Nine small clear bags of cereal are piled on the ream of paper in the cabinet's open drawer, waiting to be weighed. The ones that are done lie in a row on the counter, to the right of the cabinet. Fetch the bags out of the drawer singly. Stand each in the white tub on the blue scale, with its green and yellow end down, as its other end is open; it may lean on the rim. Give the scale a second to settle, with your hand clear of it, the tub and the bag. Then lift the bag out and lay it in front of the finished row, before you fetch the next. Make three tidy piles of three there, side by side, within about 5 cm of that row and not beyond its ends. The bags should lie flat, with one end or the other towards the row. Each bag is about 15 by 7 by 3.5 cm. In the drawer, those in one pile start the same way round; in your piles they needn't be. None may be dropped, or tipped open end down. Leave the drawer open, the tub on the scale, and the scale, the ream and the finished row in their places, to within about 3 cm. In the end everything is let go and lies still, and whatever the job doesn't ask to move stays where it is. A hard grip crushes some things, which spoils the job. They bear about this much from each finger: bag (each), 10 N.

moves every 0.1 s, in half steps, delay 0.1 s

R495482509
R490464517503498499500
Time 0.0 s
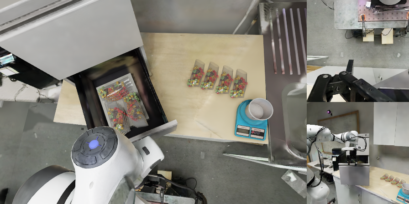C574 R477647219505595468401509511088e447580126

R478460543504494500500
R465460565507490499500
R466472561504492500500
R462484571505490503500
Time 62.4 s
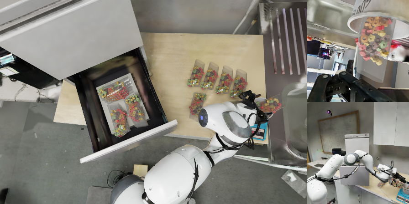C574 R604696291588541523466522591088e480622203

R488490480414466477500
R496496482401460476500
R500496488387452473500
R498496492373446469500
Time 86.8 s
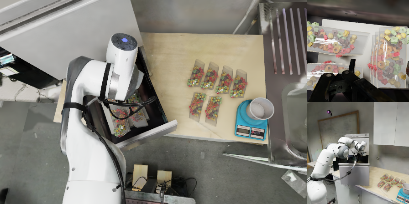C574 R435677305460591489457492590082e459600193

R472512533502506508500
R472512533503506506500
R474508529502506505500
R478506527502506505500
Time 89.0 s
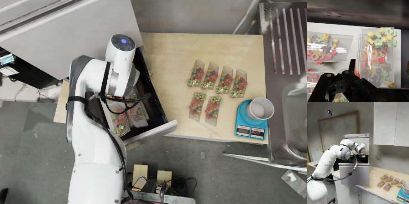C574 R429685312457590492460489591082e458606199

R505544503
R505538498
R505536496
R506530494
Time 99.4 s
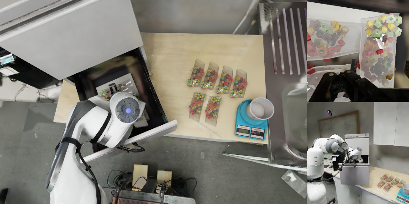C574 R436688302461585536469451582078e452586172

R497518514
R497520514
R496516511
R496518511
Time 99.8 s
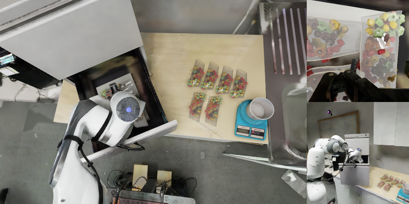C574 R435690304461585536469451582078e453587173

R496518511
R497518514
R497518514
R497518514
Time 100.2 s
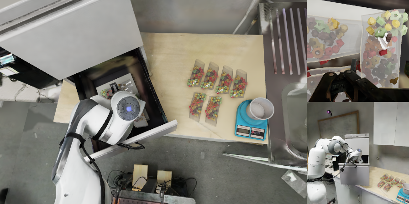C574 R435692305461585536470451582078e453588175

R497520514
R496516511
R496516511
R496516511
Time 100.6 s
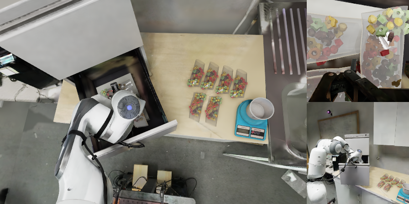C574 R435694306461585536470451582078e454589177

R497514510
R497512510
R498510508
R499506506
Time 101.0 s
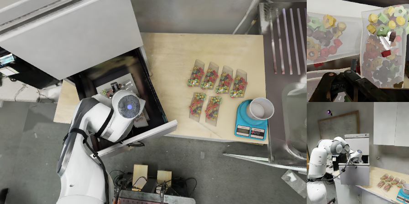C574 R434696307461585536470451582078e454589178

R500504504
R500502504
R499502502
R499504502
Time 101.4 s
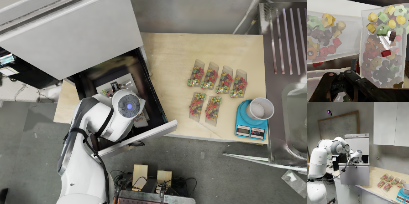C574 R434696307461585536469451581078e454589179

hold
hold
hold
hold
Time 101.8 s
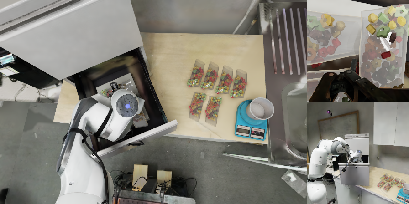C574 R434696307462585536469451582078e454590179

hold
hold
R500498500500500500483
R498498499500500500483
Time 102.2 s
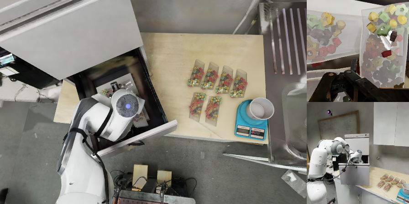C574 R434696307462585536469452582076e454590179

R498498499500500500485
R499498497500500500495
hold
hold
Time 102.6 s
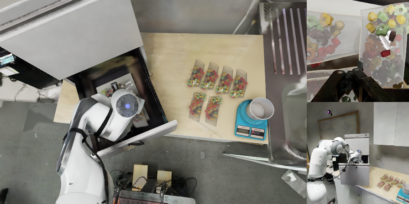C574 R434696308462585536469452582061e454589179

R502488492
R502478488
R506458478
R508440470
R507420463
R506404460
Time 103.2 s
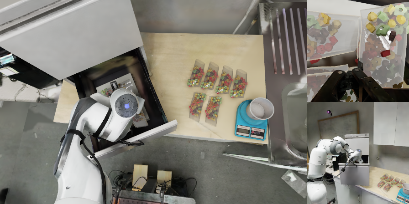C574 R435690307463585537469451581061e453588176

R505428462
R503454467
R502484471
R503502474
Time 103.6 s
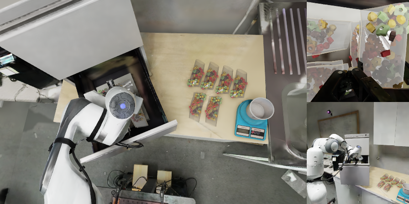C574 R435680306463585538469450581061e451585171

R504506477
R503504479
R503500483
R501496487
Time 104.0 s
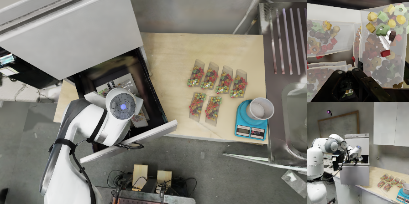C574 R436682304462585536469451582061e451585170

R499494493
R497496496
hold
hold
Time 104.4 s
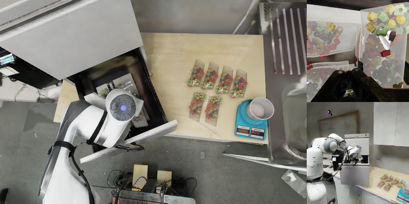C574 R436681302463585536469452582061e451584169

hold
hold
hold
hold
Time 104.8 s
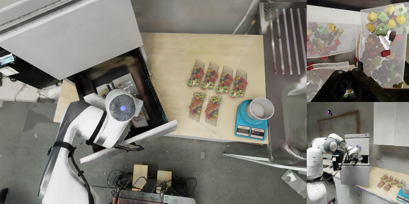C574 R436681302462585536469452582061e451584168

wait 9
R509466500499502497500
R520432497498502495500
R545402489498506487500
R568384477494510483500
R589388468492512477500
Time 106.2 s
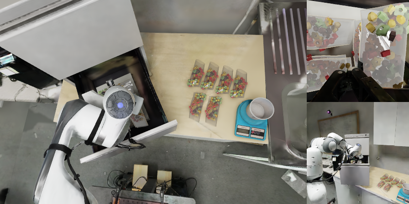C574 R441672303468587536467454582061e450583166

R600398462489514475500
R598418465489514475500
R592434471489514478500
R576448479492514482500
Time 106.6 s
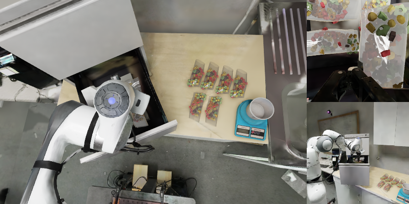C574 R456658299483592535466461586061e449581160

R574454482492514482500
R578454484490512481500
R573456484490512481500
R579456487490512481500
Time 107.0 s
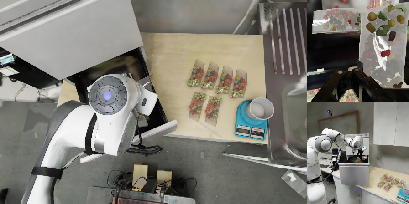C574 R468653297495595532466468589061e450581159

R582456489491514479500
R577462493492512482500
R580466497493512480500
R585470500493512480500
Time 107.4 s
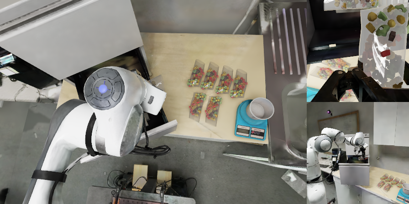C574 R480647295507595529468475591060e451581159

R581474502492512482500
R585478504492512482500
R588480506493512480500
R584482506494512483500
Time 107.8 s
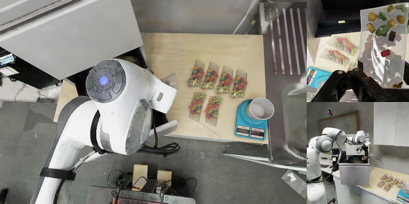C574 R493644295520595526469481593060e453582161

R587486505495512481500
R591488505495512481500
R584490506495510481500
R587492505495510481500
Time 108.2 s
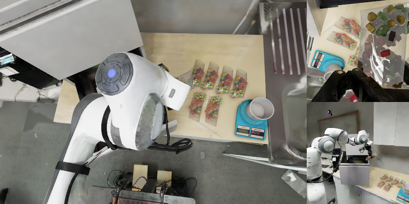C574 R507642295531592523472486595060e455583164

R589496504495510481500
R584496506495510481500
R587500505495510481500
R590502507497510480500
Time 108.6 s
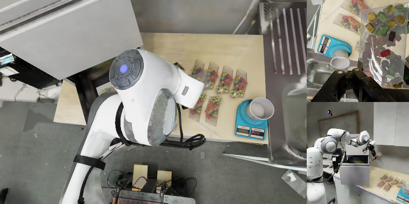C574 R520642294542589519475492596060e458585167

R584504506499508481500
R587508508499508481500
R592510508500508479500
R586510510502506480500
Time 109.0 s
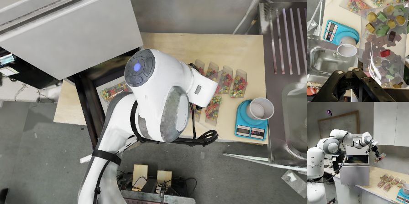C574 R534644293552584515478496597060e460586170

R588512511502506480500
R589514509502506480500
R584512510502504480500
R586516510502504480500
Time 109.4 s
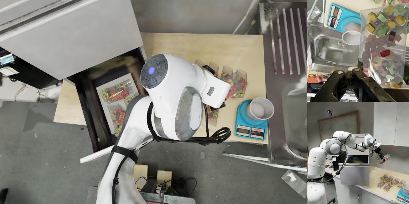C574 R547646293560579513481499598060e463588173

R588518511502504480500
R582516509504504481500
R586518510504504481500
R588520511504502481500
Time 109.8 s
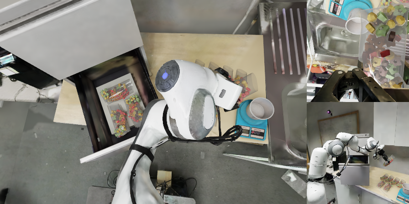C574 R560650292568573511483501598060e467591176

R584518510505502482500
R585522511505502482500
R588522511504502481500
R583520512503502483500
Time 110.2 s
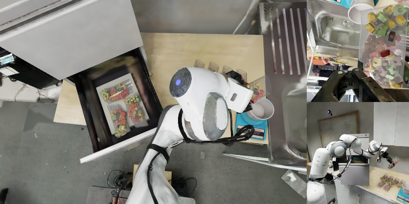C574 R572654291574567511484502599060e470594180

R584522513505502482500
R588524515505502482500
R583524515505500482500
R585526516505500482500
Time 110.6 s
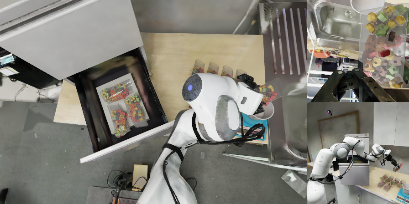C574 R585659290579561510486502599060e475598183

R587528517505500482500
R582524517507500483500
R583528519507498483500
R585530520507498483500
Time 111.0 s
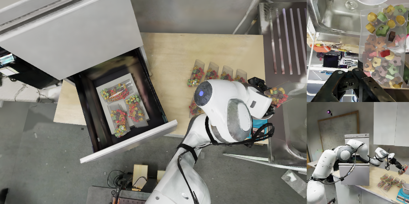C574 R597664289583555510487501599060e480604187

R580528520506498485500
R578538521506498485500
R576544524506498485500
R567544524505498487500
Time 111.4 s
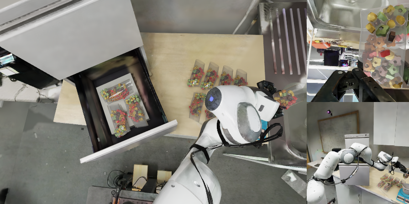C574 R608671289586550510488500599060e485611191

R554556526504498489500
R543566526504496489500
R529550526503496490500
R516550525502496492500
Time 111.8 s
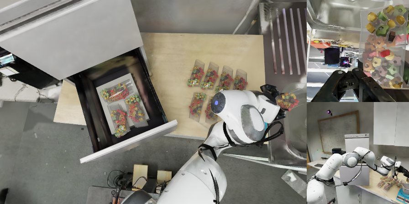C574 R615682289588547510488500599060e489619195

R509548526504496493500
R504550525504496493500
R502556522503496495500
R501558523501496494500
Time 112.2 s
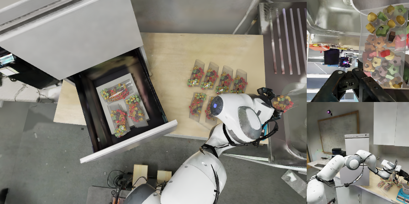C574 R616692290588547511488499599060e491625198

R501556523501496494500
R501534523501496494500
R501528523501496494500
R501524523501496494500
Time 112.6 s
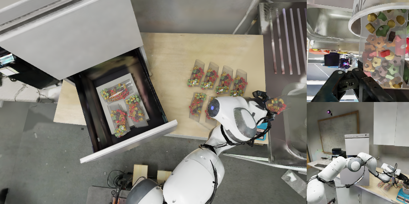C574 R616702290588547510489500599060e492629200

R499520522503496495500
R500520521503496495500
R500516521501496494500
R500510521501496494500
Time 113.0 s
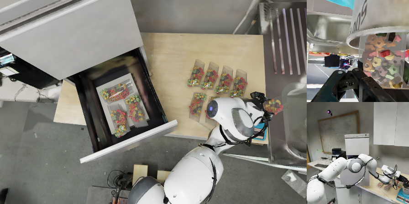C574 R616707290588547510489499599060e492632201

R499506522501494494500
R503502520501494494500
R509500517501496494500
R513498514501496494500
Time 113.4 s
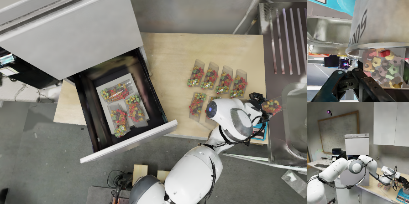C574 R616710290588547510489500599060e493635201

R512496516503496495500
R506494517502496497500
R504492518502494497500
R502492517502494497500
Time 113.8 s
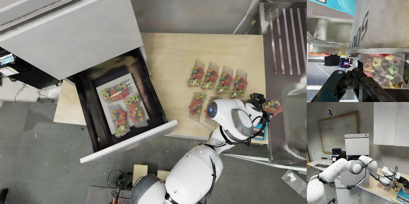C574 R618710290588546510489500599060e493636202

R502492517502496497500
R502492517
R501494514
R499496511
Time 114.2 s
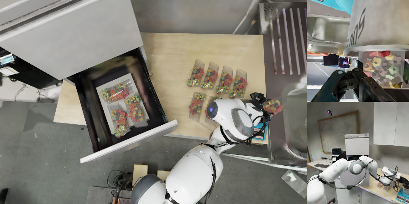C574 R618709291588545512487499599060e493637202

R499496506
R498498503
hold
hold
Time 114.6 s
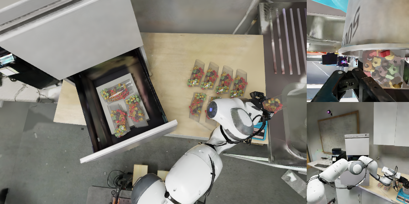C574 R618709292589544512487499599060e493637202

hold
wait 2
R499500497500500500528
R499500497500500500528
R499500497500500500526
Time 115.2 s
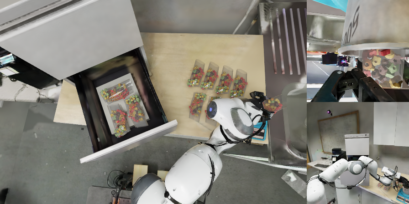C574 R618709292589544512487499599072e493637202

R497500498499500502516
R497500498499500502507
hold
R490496497
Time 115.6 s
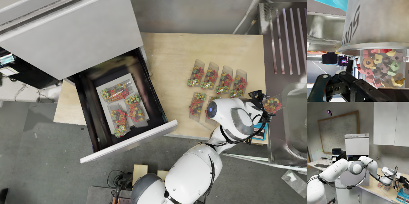C574 R618709292589544512487499599088e493637202

R481492496
R472486493
R462478490
R456470484
R449466480
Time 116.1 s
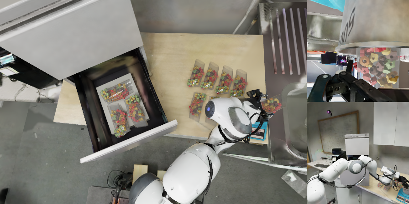C574 R615708294589544513486499599088e491634203

R454462476490494506500
R457460474480486512500
R461458471471478516500
R464456470467474518500
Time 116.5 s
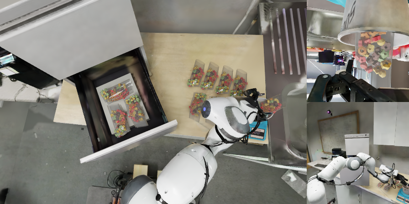C574 R610702293588545515480505598088e488627201

R463458472467472523500
R459460475466472524500
R465474480435454509500
R470486483406434495500
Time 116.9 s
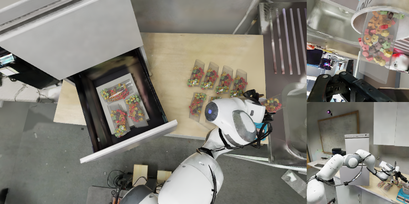C574 R607695291582554518465522591088e489620196

R477498487386420486500
R482504487380418481500
R488502489408436485500
R491498488404434483500
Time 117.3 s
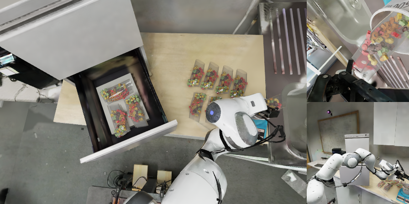C574 R605696291580557520442566548088e490617194

R493496487394428480500
R493494487383420475500
R494492485411440479500
R496490486406436479500
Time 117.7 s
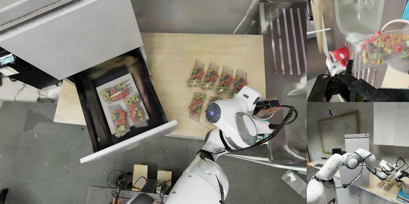C574 R605697291579557520444582488088e491618193

R495490488395428475500
R495490488384420474500
R495490488410438481500
R496490486406436479500
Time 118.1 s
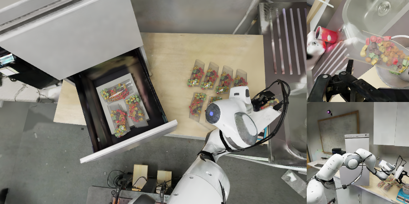C574 R605697291580557520468568434088e492617192

R496488486395428475500
R498496487408438480500
R501504489426452484500
R503508490446466490500
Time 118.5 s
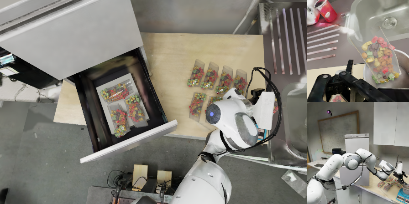C574 R605697291580557520500532405088e492617191

R505512491457472492500
R506514494466478495500
R506518497469480494500
R508518498469480494500
